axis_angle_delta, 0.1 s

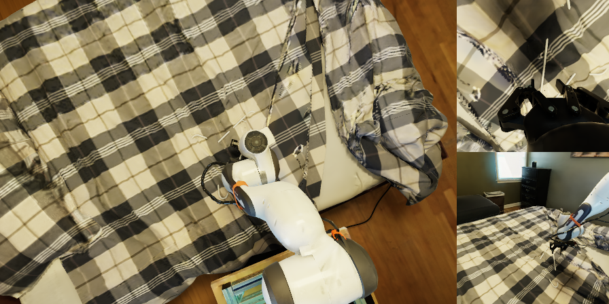R 560 -45 59, 0 3 -100, 63 78 2, 56. Camera 536 47 1192, 4 -2 -100, -38 -93 0

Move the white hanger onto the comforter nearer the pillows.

position: -2.2 2.2 0.5; rotation: -0.41 0.06 -0.91 3.7; gripper: 5.6
